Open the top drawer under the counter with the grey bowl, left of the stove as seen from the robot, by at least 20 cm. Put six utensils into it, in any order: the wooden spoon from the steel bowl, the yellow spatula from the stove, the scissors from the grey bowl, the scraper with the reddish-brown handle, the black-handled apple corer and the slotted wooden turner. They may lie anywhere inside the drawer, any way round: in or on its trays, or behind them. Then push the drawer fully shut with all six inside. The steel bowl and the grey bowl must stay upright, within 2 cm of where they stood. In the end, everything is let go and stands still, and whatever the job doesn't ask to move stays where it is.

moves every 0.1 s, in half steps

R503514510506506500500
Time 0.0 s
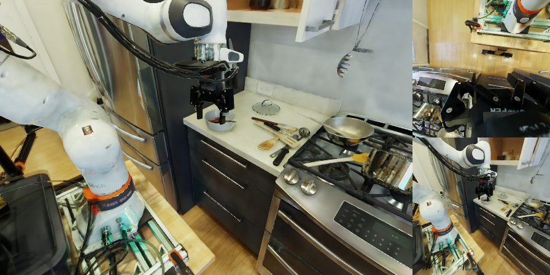C535 R501583383498597475423514562087e403490337

R505528518512514503500
R510554537522526505493
R513576549530536506493
R517590555534542508490
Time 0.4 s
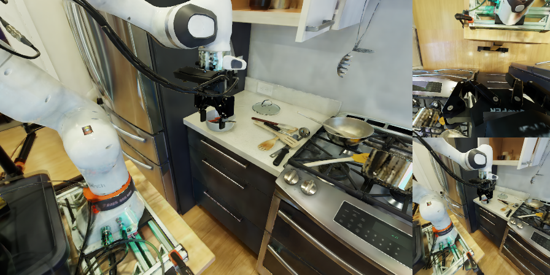C535 R502590388494599486430506571079e406489339

R517596557536544508500
R519596559538546508492
R519594559538546508500
R517592561538546508492
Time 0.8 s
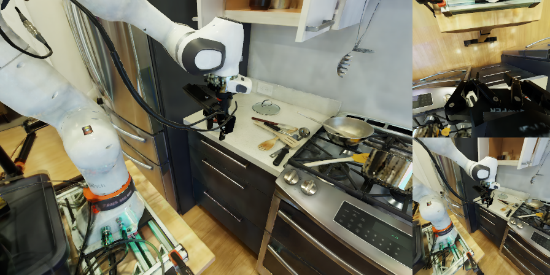C535 R505603396490599506447489584070e415487343

R517592561536546508500
R517592563536546508492
R517592561536544508500
R519592559536542508492
